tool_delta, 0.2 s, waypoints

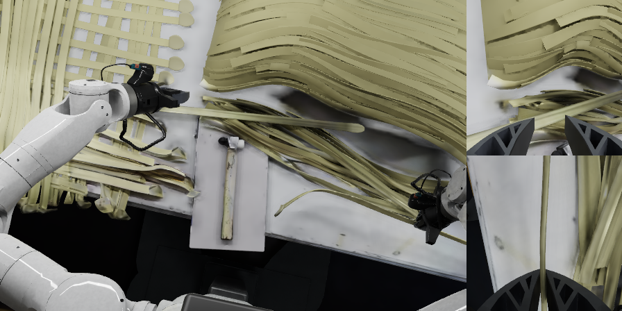R 476 1164 60, -13 97 -21, 34 24 91, 3. L -126 1060 372, 65 68 34, 76 -54 -37, 35. Camera 1246, 0 98 20, 100 0 0

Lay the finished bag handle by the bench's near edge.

R501500500500500500497 L485364476528508495501
